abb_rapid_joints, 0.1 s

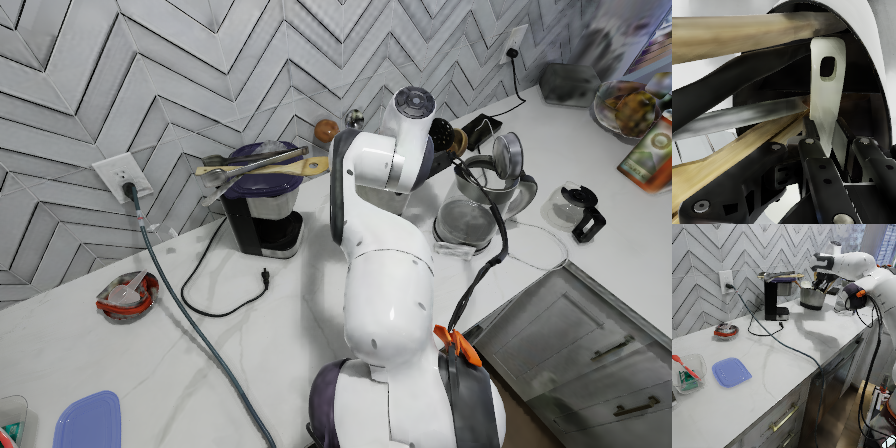R joints -30 53 -26 -47 27 126 -43, 662 -605 159, 36 -31 -88, 20 95 -25, 18. Camera 230 -74 761, 48 -40 -78, -64 -77 0
MoveAbsJ [-30.5,53.0,-26.2,-47.2,27.4,125.9,-43.4], vmax, fine, tool0;
g_MoveTo 17.6;

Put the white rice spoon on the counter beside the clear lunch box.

MoveAbsJ [-28.5,45.8,-26.7,-54.3,27.2,125.6,-44.3], vmax, fine, tool0;
g_MoveTo 0.0;
